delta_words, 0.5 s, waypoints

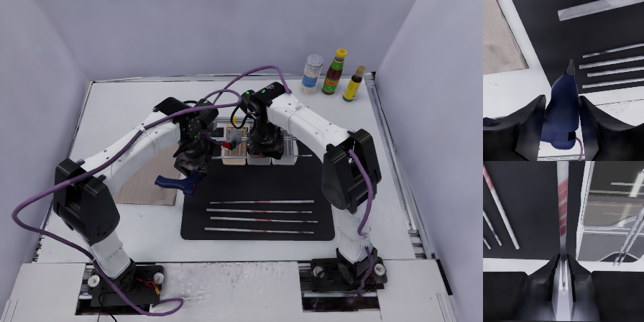R 87 741 422, 1 100 -2, 0 2 100, 6. L -145 721 352, 1 100 8, 98 1 -22, 36. Camera 857, -2 88 48, 100 2 0

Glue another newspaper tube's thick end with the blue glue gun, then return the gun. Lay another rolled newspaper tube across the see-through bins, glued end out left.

R right 1 up 2 away 28 tipaway 1 tipleft 1 close 3 L left 113 down 39 away 24 tipaway 6 cw 38 tipright 8 close 36
